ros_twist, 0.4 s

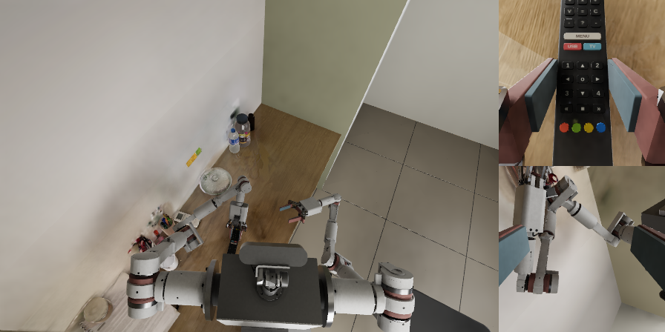R 387 -90 161, -42 89 17, -83 -46 31, 77. L 313 144 39, -57 10 -82, 18 98 0, 40. Camera -126 40 1366, 55 3 -84, 5 -100 -1

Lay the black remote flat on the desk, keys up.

right_twist: {linear: {x: 0.000, y: 0.000, z: 0.000}, angular: {x: 0.00, y: 0.00, z: 0.00}}
right_gripper: {position: 0.078}
left_twist: {linear: {x: 0.001, y: 0.005, z: -0.017}, angular: {x: -0.02, y: -0.02, z: -0.01}}
left_gripper: {position: 0.000}
